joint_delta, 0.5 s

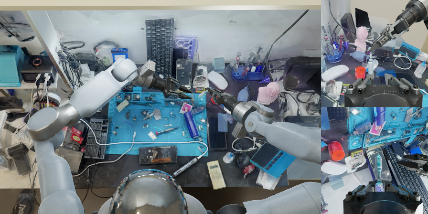R joints 68 26 -134 112 -51 -11 2, 539 -237 176, 72 43 -55, -15 86 48, 18. L joints -8 -67 53 -63 -54 11 55, 523 -151 155, -13 -88 -46, -99 8 13, 26. Camera 14 -15 1269, 38 -1 -93, -1 -100 1

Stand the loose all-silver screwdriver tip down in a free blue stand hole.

R537468479379416604596486 L483555521369518613413501
